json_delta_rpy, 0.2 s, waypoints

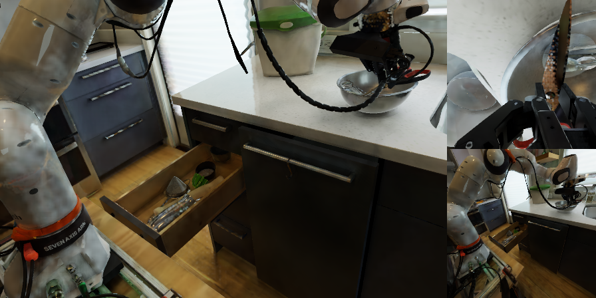R 745 -384 90, 37 -10 -92, 31 95 2, 23. Camera -72 -589 399, 59 62 -52, 65 -75 -14

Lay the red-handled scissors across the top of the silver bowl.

{"arm": {"position": {"x": -0.1, "y": 0.0, "z": 0.5}, "rotation": {"roll": 0.1, "pitch": 0.5, "yaw": 0.0}, "grip": 0.60}}
